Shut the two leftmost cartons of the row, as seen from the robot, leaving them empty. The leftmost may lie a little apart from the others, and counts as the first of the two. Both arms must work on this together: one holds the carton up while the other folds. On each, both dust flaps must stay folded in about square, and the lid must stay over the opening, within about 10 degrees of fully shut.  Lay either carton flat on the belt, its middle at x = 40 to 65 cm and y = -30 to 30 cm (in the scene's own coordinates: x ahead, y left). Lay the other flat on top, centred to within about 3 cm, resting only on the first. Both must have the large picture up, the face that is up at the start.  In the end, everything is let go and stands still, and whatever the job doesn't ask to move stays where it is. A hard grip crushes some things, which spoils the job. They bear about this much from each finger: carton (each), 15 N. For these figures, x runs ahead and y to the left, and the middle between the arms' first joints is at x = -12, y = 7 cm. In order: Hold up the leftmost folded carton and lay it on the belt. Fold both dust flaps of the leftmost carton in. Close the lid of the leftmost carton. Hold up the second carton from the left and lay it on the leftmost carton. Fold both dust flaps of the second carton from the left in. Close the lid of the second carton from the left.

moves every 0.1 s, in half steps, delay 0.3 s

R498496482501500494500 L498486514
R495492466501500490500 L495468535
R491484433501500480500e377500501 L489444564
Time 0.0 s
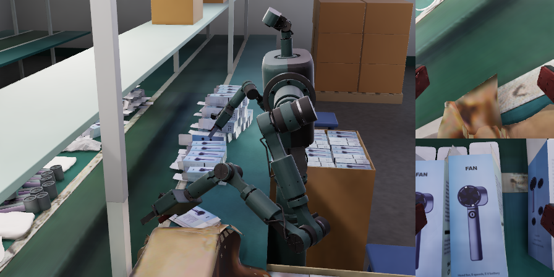C520 R506691787443582508515501599086e596683786 L459692583424564511546540580086e567681542

R489480403502500469500e329492475 L485426585
R485474389505498465500 L488434588506524501500
R489478378503498461500 L496454585510546499500
R495484376500500472500 L501470581512558498500
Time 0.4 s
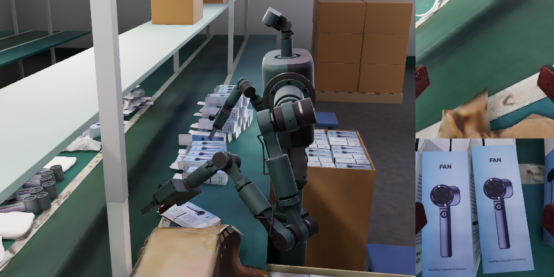C520 R506689773458590509516498599086e578683781 L458683594425565510546540579086e556683547

R499490373500502482500 L504478576514566498500
R501494373498502488500 L510484573514568496500
R505498372495502491500 L510484573512568498500
R507504376497502490500 L512488575512570496500
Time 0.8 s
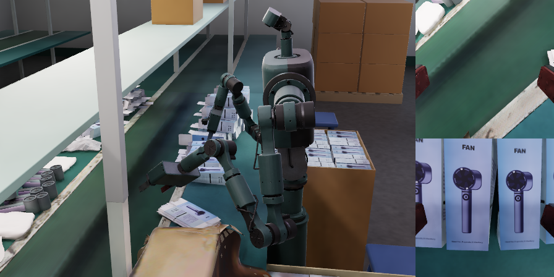C520 R505686747479597510515494599086e554678761 L457676612438564545575533557086e541678542

R509504374497502492500 L512484573514568496500
R508504386497504494500 L510482571514566496500
R508504396497504494500 L510480571514568496500
R504502429 L512480573513568494500
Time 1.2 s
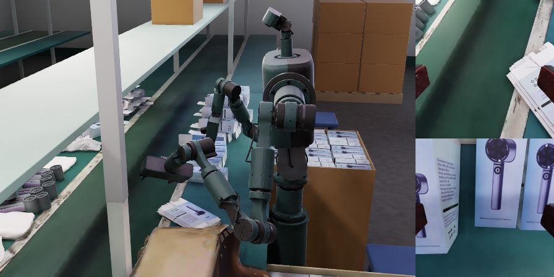C520 R506687721487599508517494598086e553673742 L459674628471559575595529513086e526664530

R502498457500500498500 L506476574514566496500
R502498482 L508476574514566496500
R499496494 L510478573514566496500
R498496498 L506480556510550497500
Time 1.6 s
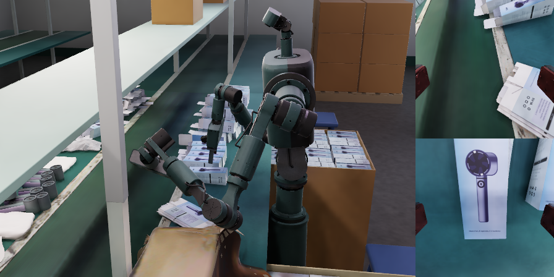C520 R508688705491599507518495598086e554669732 L461673642515553584590527467086e506654539

L504480542508536499500
L504484530506526501500
L503490522504516499500
L501492510502506500500
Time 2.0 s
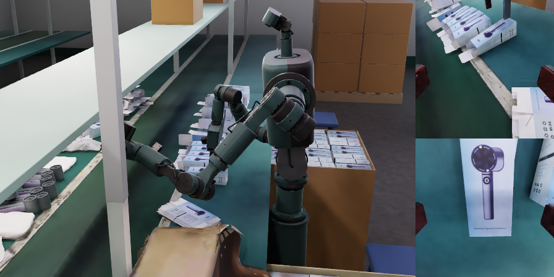C520 R508688704491599507518495598086e555669731 L463670654549545575571529436086e490647560

L501494504
hold
hold
hold
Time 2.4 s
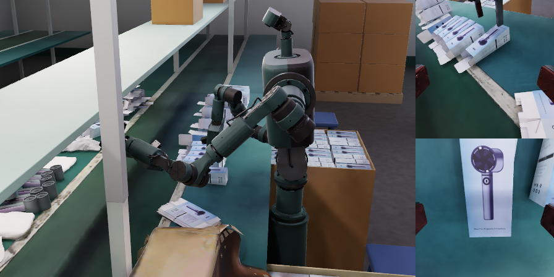C520 R508688704491599507518495598086e555669731 L463669657554544572567530432086e487643568

hold
R512516500502500500500
R523534503506502497500
R531552508510502497500
R537564507512502498500
R523566509508502497495
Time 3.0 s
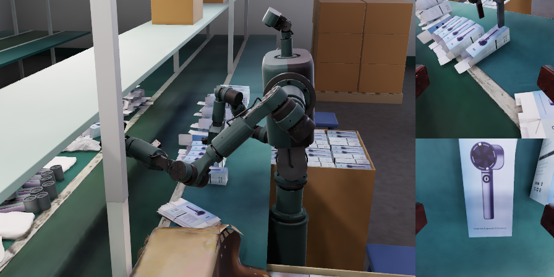C520 R510691704492599509519493598086e557671731 L463669657554544572567530432086e487643568

R507562509502500498495
R501552508500500500492
R499546508500500500492
R499524506500500500492
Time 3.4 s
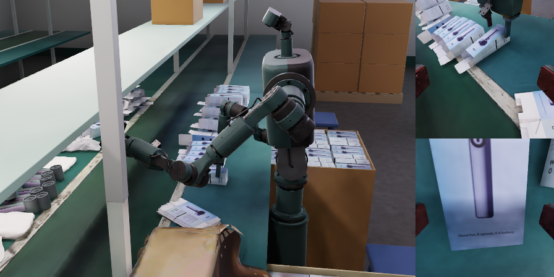C520 R514705705493599514520488597083e564675735 L463669657554544572567530432086e487643568

R500506502500500500492
R500500500500500500492
R500500500500500500492
R500500500500500500492
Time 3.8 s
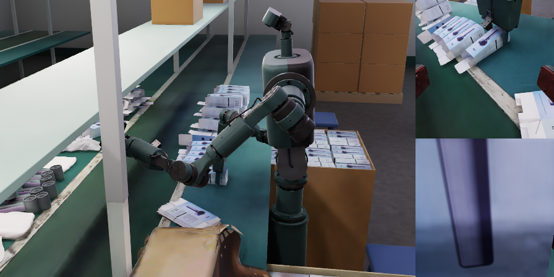C520 R514711707493599514520487597070e566677739 L463669657554544572567530432086e487643568

R500500500500498500492
R500500500500500500492
R500500500500500500492
R500500500500500500495
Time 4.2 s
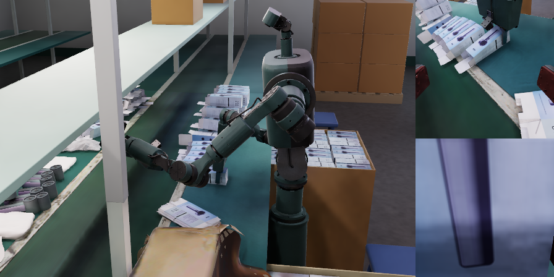C520 R514711707493599514520487597059e566677739 L463669657554544572567530432086e487643568

R500500500500500500495
R500500500500500500506
hold
hold
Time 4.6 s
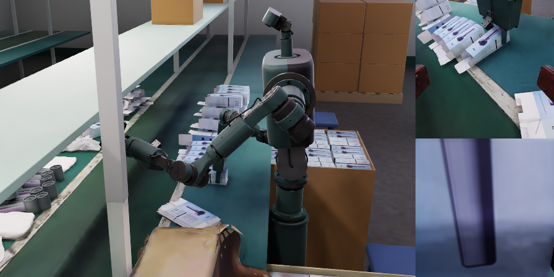C520 R514711707493599514520487597059e566677738 L463669657554544572567530432086e487643568

hold
R499480494
R497460490
R486436486500494502500
R479420483500488502500
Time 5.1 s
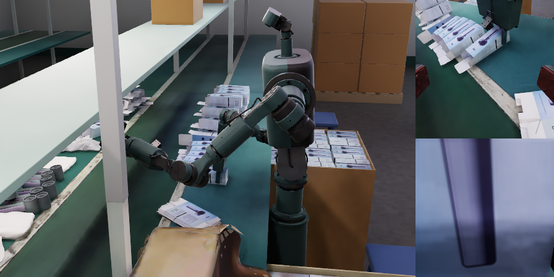C520 R515709706493599515520487597059e565676737 L463668657554544572567530432086e487643568

R478446485497464508500
R481476491496442513500
R481490497496440515500
R477490497496440515500
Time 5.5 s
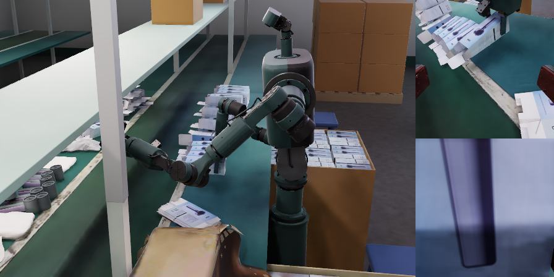C520 R510696703488599512506488599059e559673735 L463668657554544572567530432086e487643568

R478492499498438514500 L510508511
R475492495496438515500 L519514522
R477494497496444513500 L533524536
R482494498497452510500 L543532547
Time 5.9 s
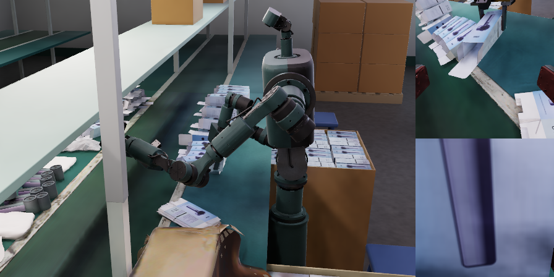C520 R506694702474597500460489591059e555675745 L464668658554544572567530432086e487645568

R488496500499468506500e454486563 L538528539
R492496499499482504500e451482557 L528520528
R492496503501492504500 L514510514
L502502502
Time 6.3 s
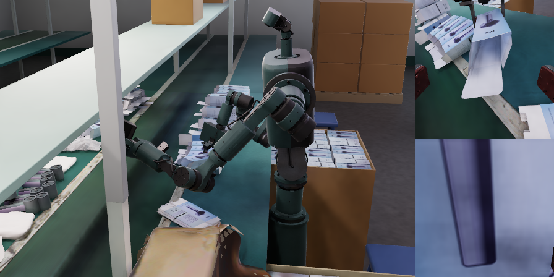C520 R503692700470594487431488571059e550675756 L471674666554544572567530432086e490649570

hold
hold
hold
L510508511502502502500
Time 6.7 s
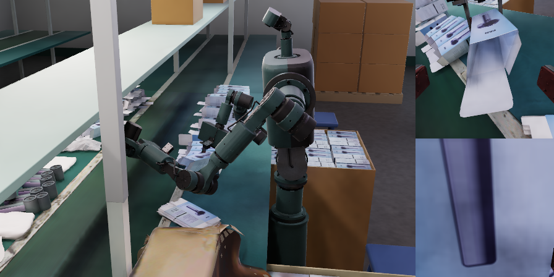C520 R502692701468594486429486569059e546673761 L473675668554544572567530432086e492652571

L517516518505502505500
L524524527505500507500
L529530532507500507500
L528526526507502505500
L521522521505500503500
L510512511502500502460
